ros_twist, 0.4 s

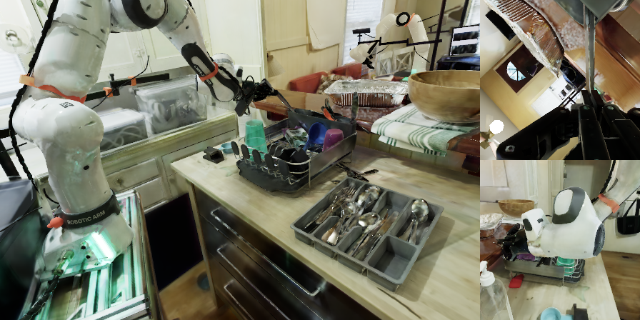R 730 365 240, 96 -5 -27, -17 68 -71, 2. Camera 172 -647 495, 30 84 -44, 92 -38 -10

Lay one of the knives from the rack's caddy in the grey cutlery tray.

twist: {linear: {x: -0.031, y: 0.075, z: 0.200}, angular: {x: 0.00, y: 0.00, z: 0.00}}
gripper: {position: 0.000}
